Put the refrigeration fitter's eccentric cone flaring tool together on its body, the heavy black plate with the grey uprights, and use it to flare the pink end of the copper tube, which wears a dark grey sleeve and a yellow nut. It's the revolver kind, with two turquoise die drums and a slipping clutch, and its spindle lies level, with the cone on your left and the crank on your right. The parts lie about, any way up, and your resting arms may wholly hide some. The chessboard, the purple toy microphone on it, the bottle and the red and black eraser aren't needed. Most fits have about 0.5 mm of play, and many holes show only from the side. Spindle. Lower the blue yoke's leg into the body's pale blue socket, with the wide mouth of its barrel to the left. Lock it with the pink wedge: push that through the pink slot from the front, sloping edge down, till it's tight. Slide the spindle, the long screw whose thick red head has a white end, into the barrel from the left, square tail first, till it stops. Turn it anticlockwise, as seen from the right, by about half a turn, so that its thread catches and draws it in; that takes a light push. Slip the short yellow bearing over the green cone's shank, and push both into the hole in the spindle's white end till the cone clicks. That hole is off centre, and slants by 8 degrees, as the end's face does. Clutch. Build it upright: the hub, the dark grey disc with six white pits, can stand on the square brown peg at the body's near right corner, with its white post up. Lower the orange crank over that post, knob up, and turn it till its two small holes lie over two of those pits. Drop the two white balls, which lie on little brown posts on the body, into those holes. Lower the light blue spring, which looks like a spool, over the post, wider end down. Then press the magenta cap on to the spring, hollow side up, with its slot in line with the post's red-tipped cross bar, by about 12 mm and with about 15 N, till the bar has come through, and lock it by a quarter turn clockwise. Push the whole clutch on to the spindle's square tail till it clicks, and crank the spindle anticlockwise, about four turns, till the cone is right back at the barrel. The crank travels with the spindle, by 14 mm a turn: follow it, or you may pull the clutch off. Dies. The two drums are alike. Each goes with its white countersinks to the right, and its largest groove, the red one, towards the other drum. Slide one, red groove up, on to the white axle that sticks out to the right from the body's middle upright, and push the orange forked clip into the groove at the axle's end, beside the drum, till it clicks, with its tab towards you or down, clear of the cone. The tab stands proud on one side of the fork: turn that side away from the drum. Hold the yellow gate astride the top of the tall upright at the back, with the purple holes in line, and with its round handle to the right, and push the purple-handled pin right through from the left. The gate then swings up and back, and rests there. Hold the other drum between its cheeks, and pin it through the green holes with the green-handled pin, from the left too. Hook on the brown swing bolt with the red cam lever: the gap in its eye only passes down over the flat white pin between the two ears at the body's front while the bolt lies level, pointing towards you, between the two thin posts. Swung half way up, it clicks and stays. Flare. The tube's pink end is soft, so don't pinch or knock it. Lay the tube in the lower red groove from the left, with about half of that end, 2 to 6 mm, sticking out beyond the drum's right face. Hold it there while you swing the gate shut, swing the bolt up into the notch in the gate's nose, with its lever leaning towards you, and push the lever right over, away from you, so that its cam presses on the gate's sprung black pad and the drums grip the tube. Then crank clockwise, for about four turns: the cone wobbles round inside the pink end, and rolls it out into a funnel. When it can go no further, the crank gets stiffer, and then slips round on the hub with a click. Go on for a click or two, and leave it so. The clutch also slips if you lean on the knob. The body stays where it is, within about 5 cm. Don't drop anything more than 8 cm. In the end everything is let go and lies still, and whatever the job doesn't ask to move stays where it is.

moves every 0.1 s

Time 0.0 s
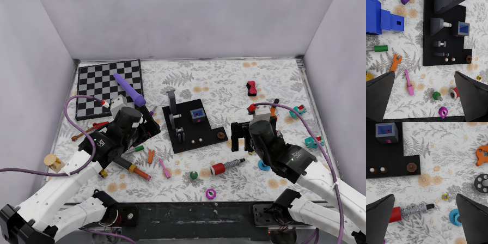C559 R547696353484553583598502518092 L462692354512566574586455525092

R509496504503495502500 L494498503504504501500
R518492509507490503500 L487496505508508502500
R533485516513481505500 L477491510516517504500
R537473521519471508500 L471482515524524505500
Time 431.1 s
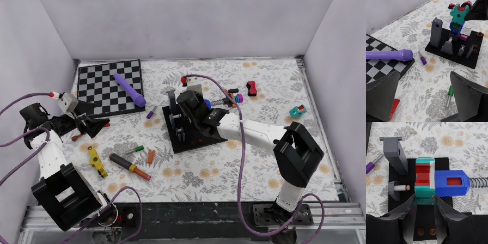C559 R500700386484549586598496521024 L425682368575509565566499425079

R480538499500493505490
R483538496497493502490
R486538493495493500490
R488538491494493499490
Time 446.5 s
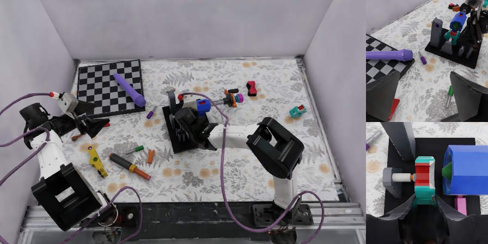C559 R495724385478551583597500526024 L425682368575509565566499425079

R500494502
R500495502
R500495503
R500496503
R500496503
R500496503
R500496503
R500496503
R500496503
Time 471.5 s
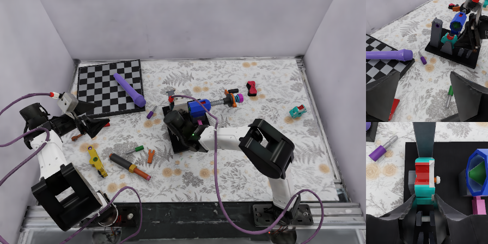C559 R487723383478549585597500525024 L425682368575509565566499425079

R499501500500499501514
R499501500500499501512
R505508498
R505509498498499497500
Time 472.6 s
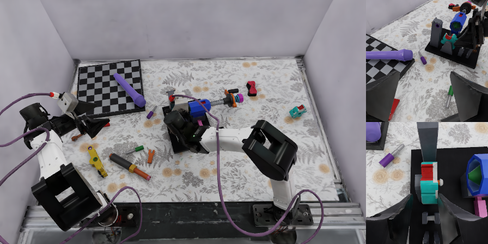C559 R485717383476544587597505524037 L425682368575509565566499425079

R513500474496500494500
R514506472495499493500
R523512476495501490500
R538521487494505485500
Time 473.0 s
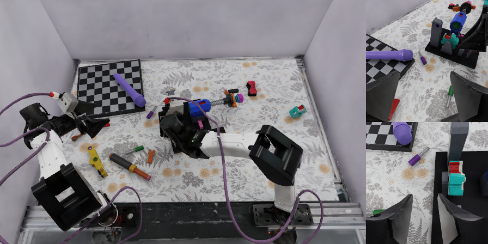C559 R477710375465539585594514532037 L425682368575509565566499425079

R543529492494507483500
R544532495494507482500
R545534496494508481500
R544533497494508481500
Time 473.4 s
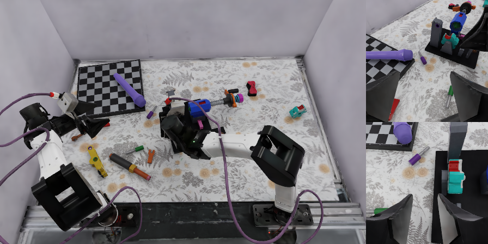C559 R478709375465539585594515532037 L425682368575509565566499425079

R543531498494508482500
R543530498494508481500
R541529497494507482500
R535524497495506484500
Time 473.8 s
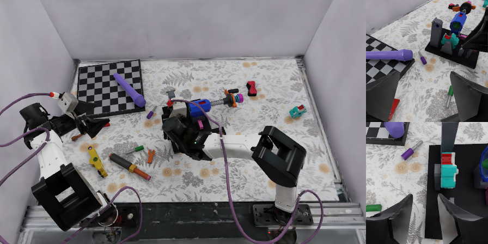C559 R481712374468542585595512530037 L425682368575509565566499425079

R528520498496505486500
R521516499496503489500
R514513498497502491500
R509510497497500493500
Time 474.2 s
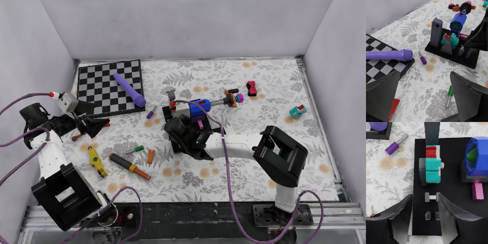C559 R487715374475545586597505525037 L425682368575509565566499425079

R505507497498499495500
R502505498498499497500
R500502499
hold
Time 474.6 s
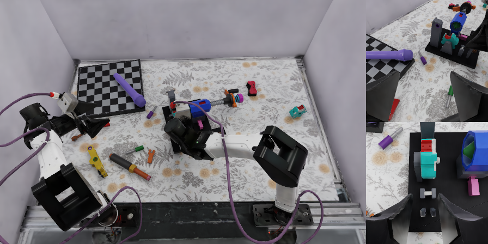C559 R489717373478549585597501525037 L425682368575509565566499425079

R497499500
R497499501
R497499501
R497499501
R496498500
R496499500
R496499500
R496499500
R497499504497500501500
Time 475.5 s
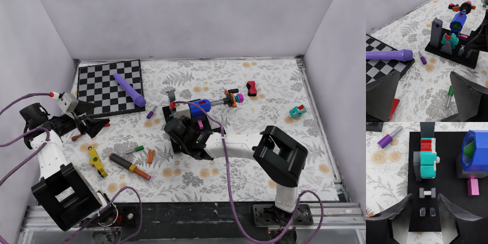C559 R489717373478549584597500525037 L425682368575509565566499425079

R499499507495500500500
R499499512488501497500
R500503515482501495500
R501509514476500492500
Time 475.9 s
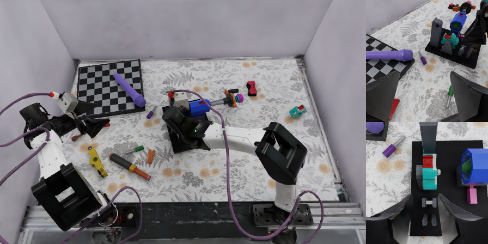C559 R487711379477554581597504525037 L425682368575509565566499425079

R504520510471500490500
R507531503472499489500
R508534498476499489500
R509534492480499491500
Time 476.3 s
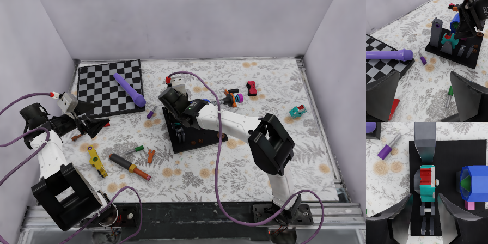C559 R486713385480570569597503525037 L425682368575509565566499425079

R506529492486500493500
R503524495490501496500
R502521499494501497500
R500519502495502498500
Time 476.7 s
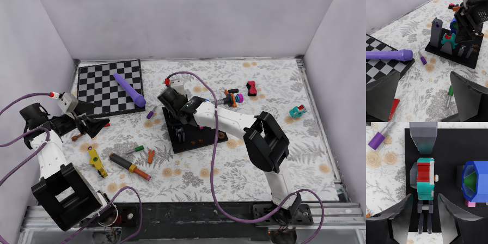C559 R487717384482575564596501526037 L425682368575509565566499425079

R500518503496502499500
R500515502497502499500
R501512500497502499500
R500510500
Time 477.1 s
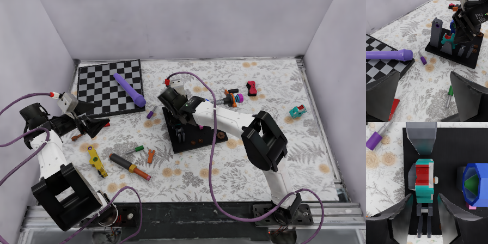C559 R487719385482576563597501526037 L425682368575509565566499425079

R500510500
R500510500
R501510499
R502508498
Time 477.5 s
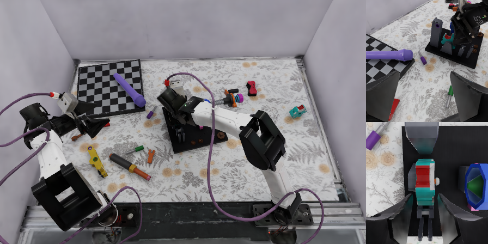C559 R487721385483577562597501525037 L425682368575509565566499425079

R502503499
hold
hold
hold
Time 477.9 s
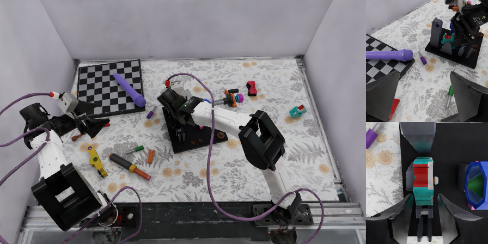C559 R487721385484578561597501524037 L425682368575509565566499425079

hold
hold
R499499500501499500473
R499499500501499500473
R499499500501499500481
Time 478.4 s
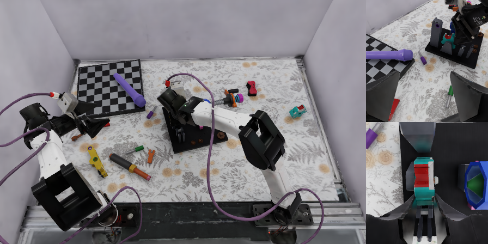C559 R487721385484578561597501524024 L425682368575509565566499425079

R499499500501499500487
R499499500501499500487
R499499500501500500487
R498499499503499501490
R497499498506499501490
R497500497511499503490
R498501498515500504490
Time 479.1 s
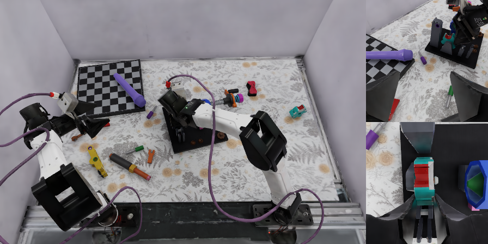C559 R487722384483574565597501524024 L425682368575509565566499425079

R499501499519500505490
R498501499520501505490
R498501499520501505490
R498501500519501504490
